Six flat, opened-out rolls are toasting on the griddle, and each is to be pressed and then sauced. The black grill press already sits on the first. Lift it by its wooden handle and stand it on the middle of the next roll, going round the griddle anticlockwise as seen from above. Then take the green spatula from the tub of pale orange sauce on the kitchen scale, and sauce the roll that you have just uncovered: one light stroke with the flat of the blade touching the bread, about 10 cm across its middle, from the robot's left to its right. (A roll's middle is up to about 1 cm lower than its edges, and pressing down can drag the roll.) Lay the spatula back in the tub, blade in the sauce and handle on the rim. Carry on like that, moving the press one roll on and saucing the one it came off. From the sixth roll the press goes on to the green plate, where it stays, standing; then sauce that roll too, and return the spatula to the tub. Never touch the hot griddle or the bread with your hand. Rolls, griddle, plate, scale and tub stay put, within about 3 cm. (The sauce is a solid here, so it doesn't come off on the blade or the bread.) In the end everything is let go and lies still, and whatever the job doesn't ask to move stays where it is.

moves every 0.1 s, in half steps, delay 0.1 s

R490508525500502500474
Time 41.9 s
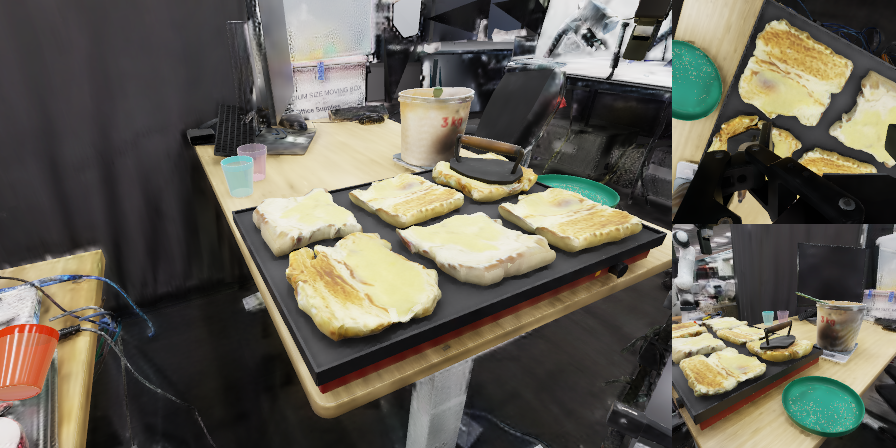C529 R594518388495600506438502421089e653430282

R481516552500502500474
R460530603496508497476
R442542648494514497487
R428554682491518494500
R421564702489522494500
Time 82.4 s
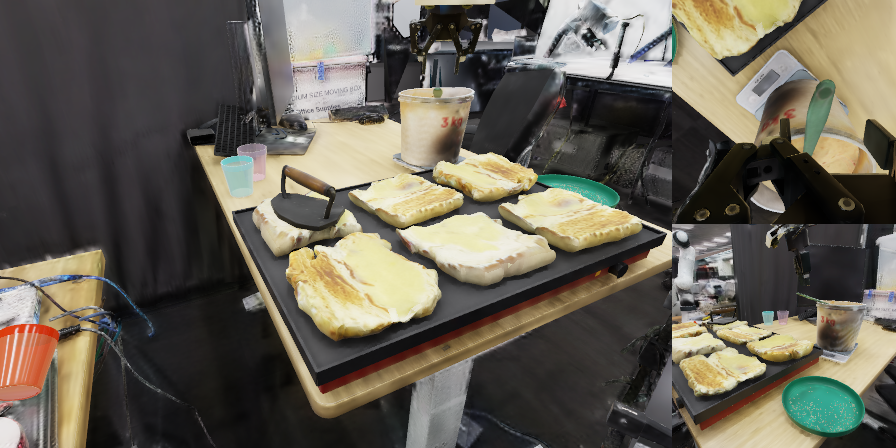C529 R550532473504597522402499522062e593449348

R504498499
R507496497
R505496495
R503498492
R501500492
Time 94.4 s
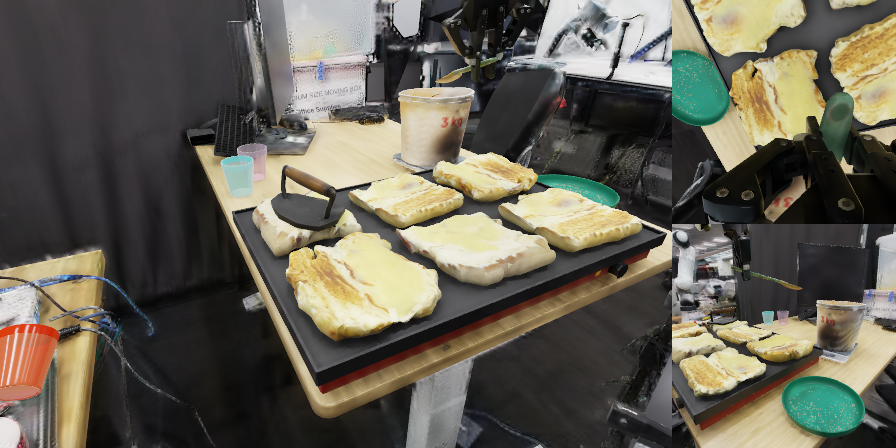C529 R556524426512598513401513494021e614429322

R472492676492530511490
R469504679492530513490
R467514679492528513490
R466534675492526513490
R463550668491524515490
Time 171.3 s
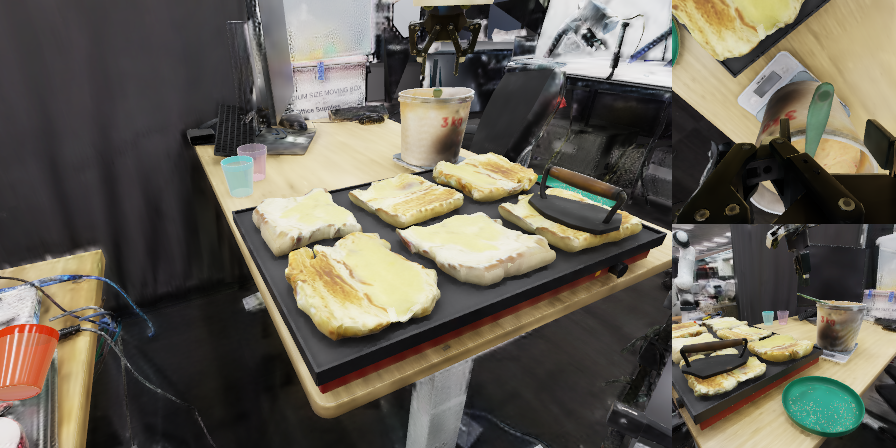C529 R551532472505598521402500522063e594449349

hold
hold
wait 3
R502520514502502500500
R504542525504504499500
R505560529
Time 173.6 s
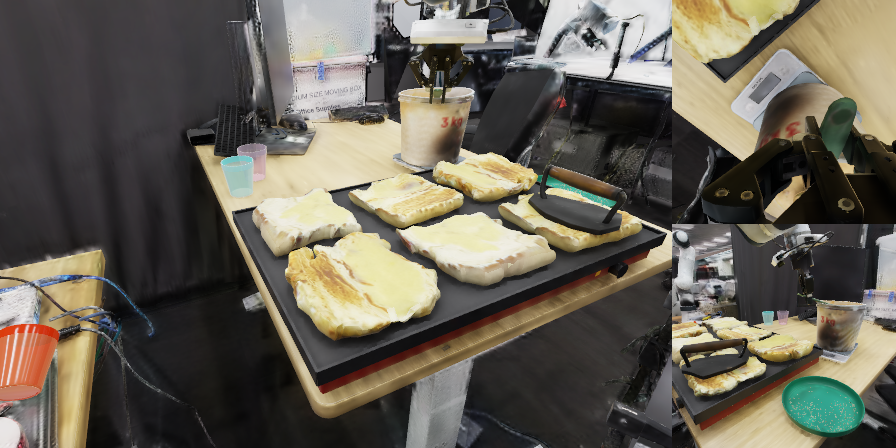C529 R552547478505597523403500524022e592455354

hold
R503498496
R503498496
R503498494
R503498494
R503498494
R503498494
R503498494
R503498494
R503498494
R503498496
R503498496
R503498496
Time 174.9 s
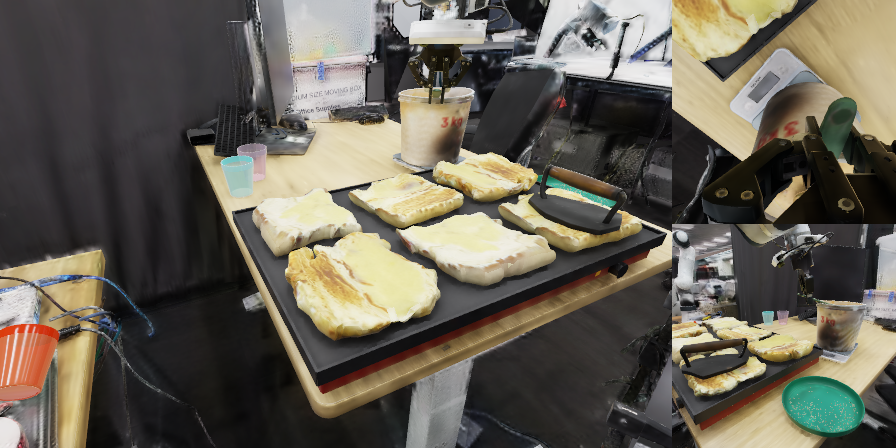C529 R552547478506597523403500524022e592455354

R503498496
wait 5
R502472498504498499500
R502448500511498498500
R502408498517500497500
R501380494521500497500
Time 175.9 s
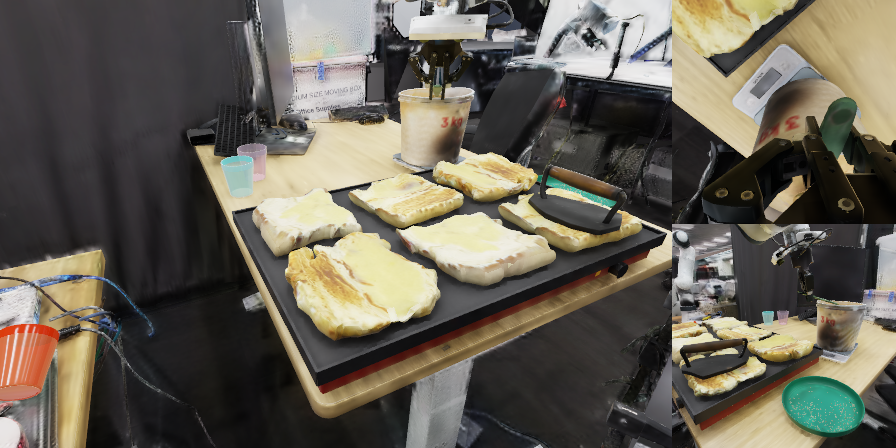C529 R552541478507596526403501524022e592452351

R496380451514498498500
R494394408508498499500
R491428363503494496500
R490456334499490494500
R491484316497486493500
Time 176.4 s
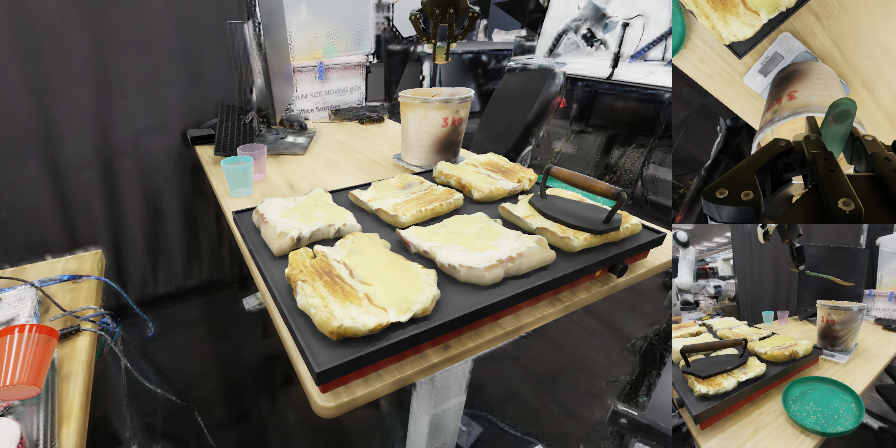C529 R549522465511594532403503523022e597441338

R492500310497484493500
R496512311497482493500
R496518313497482495500
R493524314497482495500
R491526316497482495500
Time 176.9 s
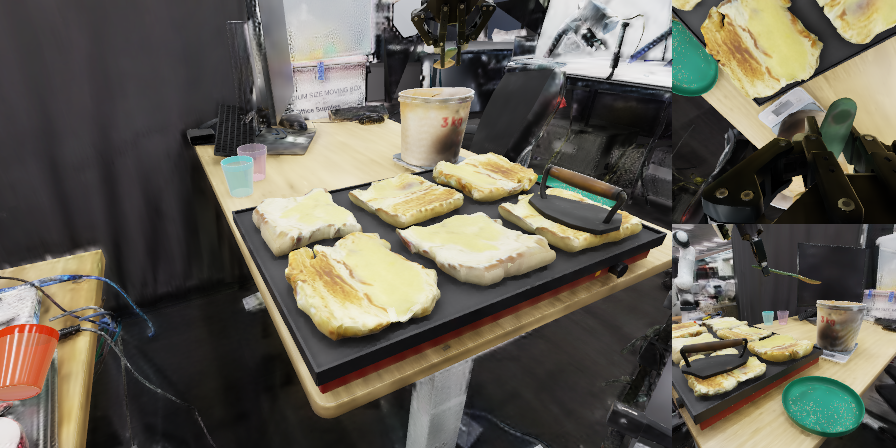C529 R547523432515594531402511514022e609430322

R490528320497482495500
R490530322499482494500
R491534326499482494500
R491536330499482494500
R490540334499482494500
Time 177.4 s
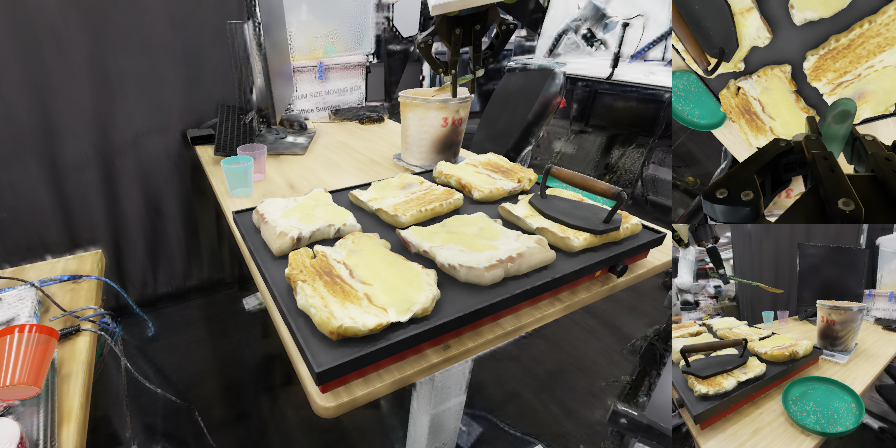C529 R544530399519593531402518504022e621425313

R490542336499484494500
R489544340499484494500
R489546342499484494500
R488548344499484492500
R486550345499484492500
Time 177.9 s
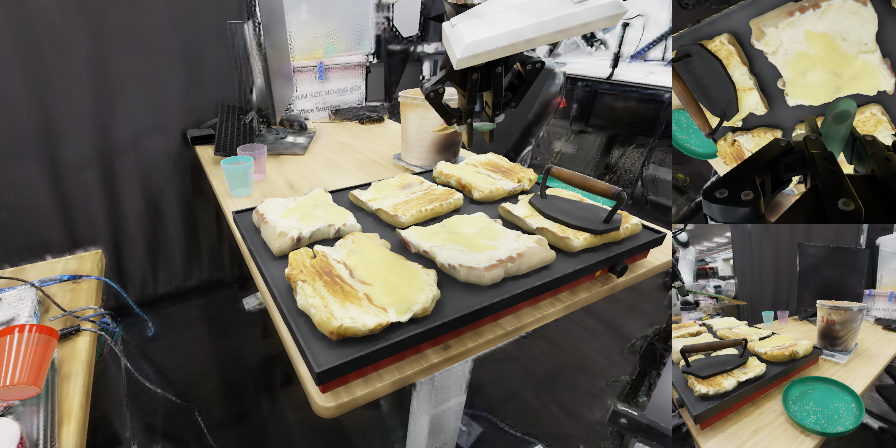C529 R541540367522592531403525494022e626424307

R484554345497484491500
R484556343497484493500
R484558347495488493500
R483562351493490495500
R482554379492496497500
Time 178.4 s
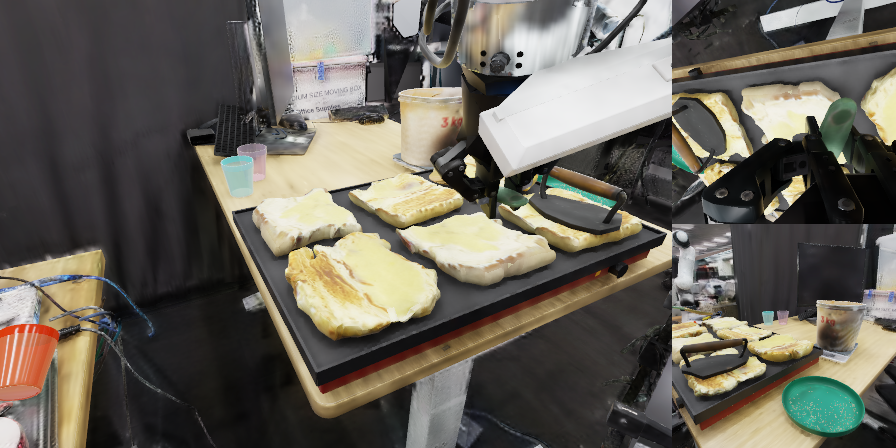C529 R539549338523591535406530484022e625424304

R482548404494500497500
R484534442494502499500
R483524467494502501500
R485516483492502501500
R482512487491502503500
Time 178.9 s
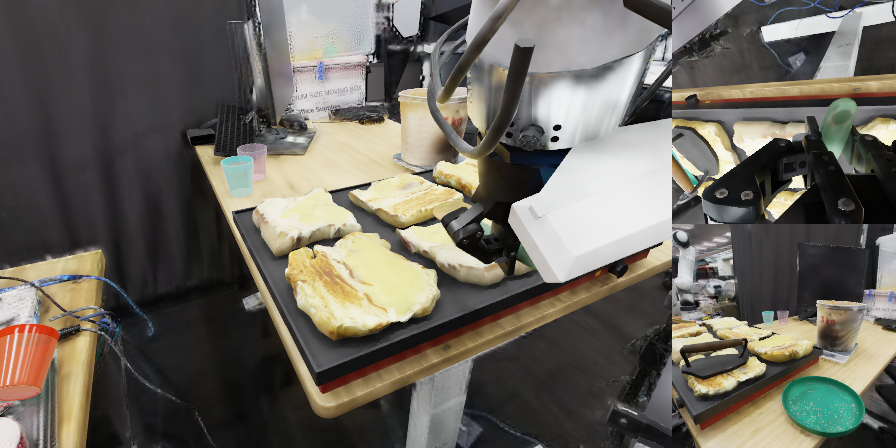C529 R539554328525590536407532483022e622425302

R482510487491502503500
R482510487491502503500
R481510491493500503500
R483508495
R488506498
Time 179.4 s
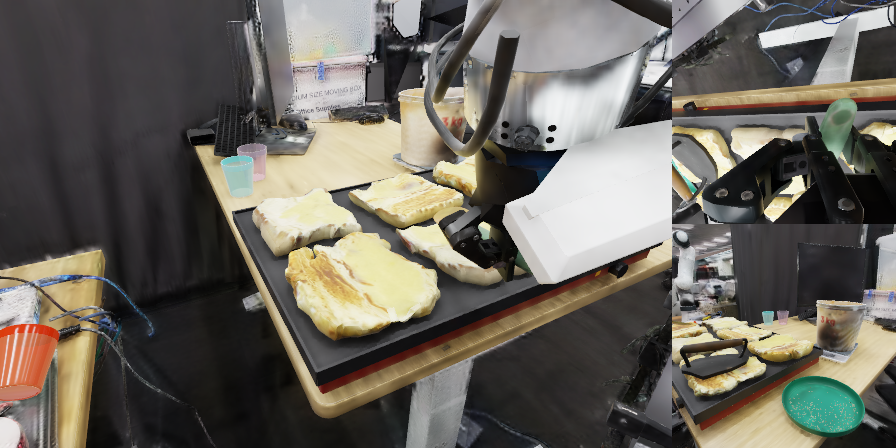C529 R538555326524591533406531483022e621425302

R492502501
hold
hold
hold
hold
